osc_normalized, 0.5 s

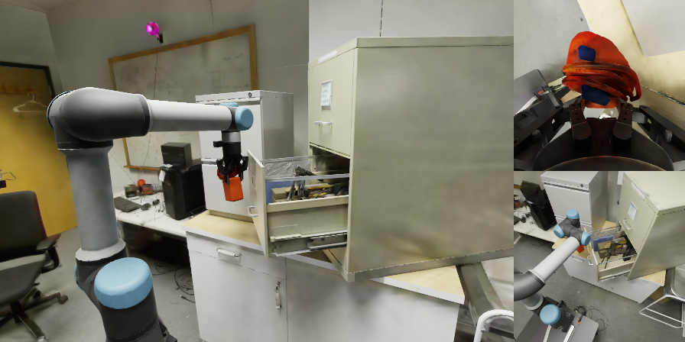R 528 70 323, 0 1 -100, 91 -40 0, 53. Camera -253 -555 592, 81 53 -24, 54 -84 -5

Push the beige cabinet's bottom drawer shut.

[0.123, -0.144, 0.000, 0.000, 0.000, 0.000, 0.66]
